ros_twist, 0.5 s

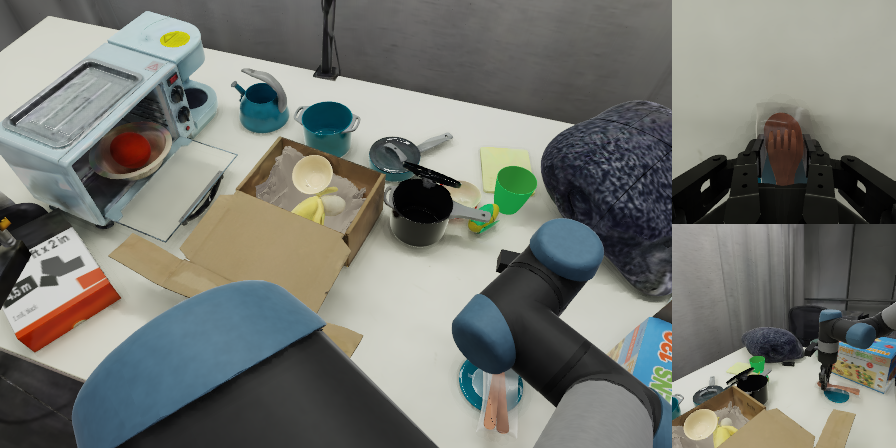R 550 -134 41, 1 0 -100, 8 -100 0, 32. Camera 164 -2 777, 57 22 -79, 36 -93 0

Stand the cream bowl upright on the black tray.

twist: {linear: {x: 0.000, y: 0.000, z: 0.001}, angular: {x: 0.00, y: 0.00, z: -0.01}}
gripper: {position: 0.048}
